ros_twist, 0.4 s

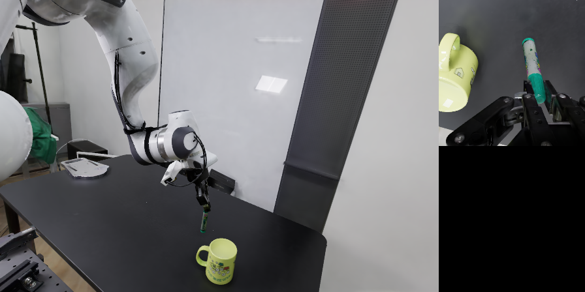R 570 -58 142, 16 -31 -94, 87 50 -1, 17. Camera -14 -370 573, 85 43 -29, 48 -87 13

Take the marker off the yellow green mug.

twist: {linear: {x: 0.001, y: -0.001, z: -0.023}, angular: {x: 0.00, y: 0.00, z: 0.00}}
gripper: {position: 0.000}
